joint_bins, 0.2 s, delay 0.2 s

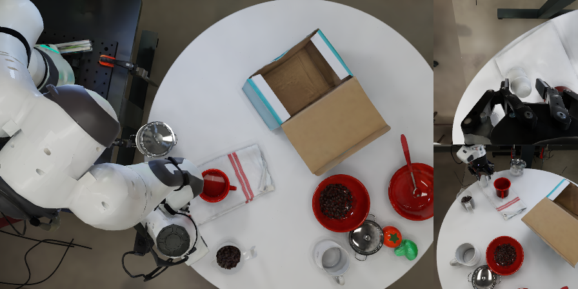R joints -33 41 -2 -129 6 170 -41, 400 -292 61, -2 1 -100, -1 100 1, 56. Camera 467 -125 1403, -1 4 -100, 98 18 0

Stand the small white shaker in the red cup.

129 128 127 127 128 130 129 45
